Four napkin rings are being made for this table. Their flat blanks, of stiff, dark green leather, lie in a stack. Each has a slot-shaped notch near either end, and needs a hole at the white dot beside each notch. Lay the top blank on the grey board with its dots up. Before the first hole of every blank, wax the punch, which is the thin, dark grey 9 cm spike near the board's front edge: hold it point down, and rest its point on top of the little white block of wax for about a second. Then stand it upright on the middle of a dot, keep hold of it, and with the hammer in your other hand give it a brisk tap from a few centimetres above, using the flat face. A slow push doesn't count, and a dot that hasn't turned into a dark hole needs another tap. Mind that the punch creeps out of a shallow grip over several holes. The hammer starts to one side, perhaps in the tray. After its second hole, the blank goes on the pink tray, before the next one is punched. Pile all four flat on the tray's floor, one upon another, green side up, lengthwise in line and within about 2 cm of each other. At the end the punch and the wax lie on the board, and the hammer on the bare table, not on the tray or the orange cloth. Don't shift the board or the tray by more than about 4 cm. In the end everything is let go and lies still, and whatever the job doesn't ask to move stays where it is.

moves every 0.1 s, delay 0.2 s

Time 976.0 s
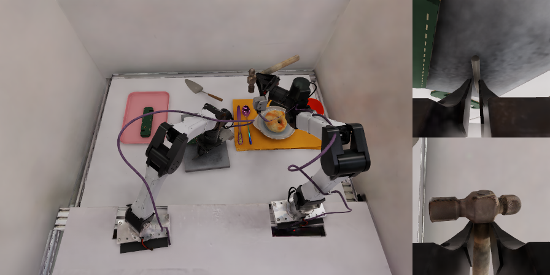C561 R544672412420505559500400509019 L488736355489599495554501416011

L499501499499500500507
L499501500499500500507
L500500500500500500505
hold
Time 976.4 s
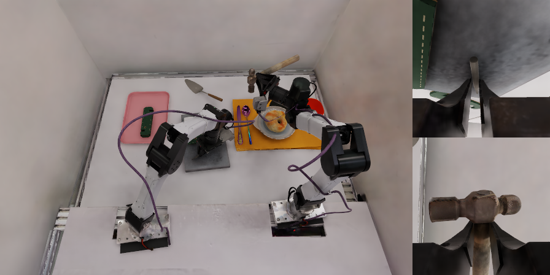C561 R544672412420505559500400509019 L488736355489599494554501416014

hold
hold
L500499500500500500511
L500499500500500500511
L500499500500500500509
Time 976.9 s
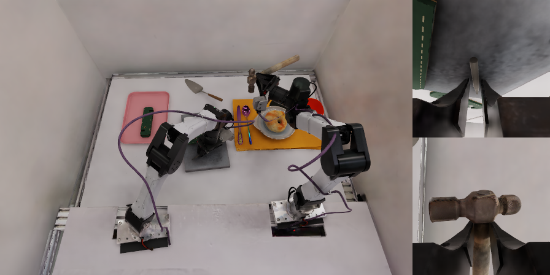C561 R544672412420505559500400509019 L488736355489599494554501416018

hold
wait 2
L500482500
L500465500
L501463503501502496507
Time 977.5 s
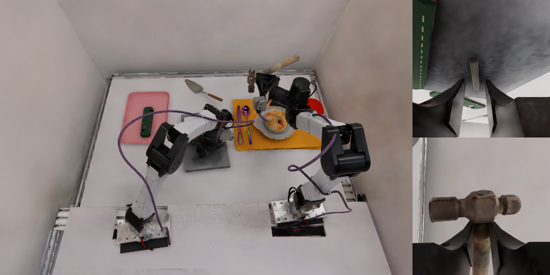C561 R544672412420505559500400509019 L488736354488599494554501416028

L503466506503503493507
L502472510505507487513
L504472516507511481508
L506476524509514475513
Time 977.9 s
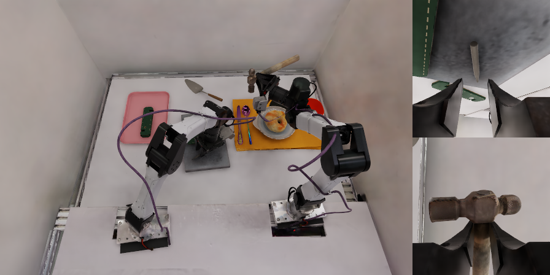C561 R544672412420505559500400509019 L488730354489599493552500415037

L509480532511515472508
L511486538512516470513
L514489539512518470508
L517489538512518469513
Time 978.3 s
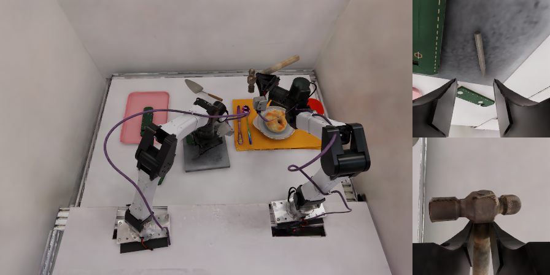C561 R544672412420505559500400509019 L487727358504600497544496410050

L518486537513518470508
L518483532512515474506
L517482529512513477506
L517482525512512479506
